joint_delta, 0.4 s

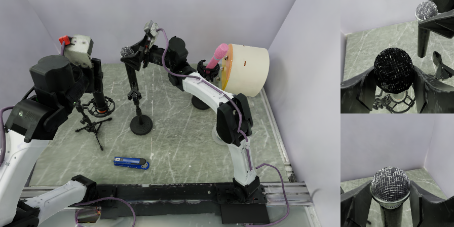R joints 35 125 110 30 -41 11, 448 148 347, 23 96 19, 97 -23 -2, 52. L joints -25 60 84 -40 -18 2, 300 228 405, 96 -9 -26, -13 -98 -13, 50. Camera -124 6 855, 52 -3 -85, -2 -100 2

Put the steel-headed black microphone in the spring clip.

R500500500500500500459 L517407296648518506457
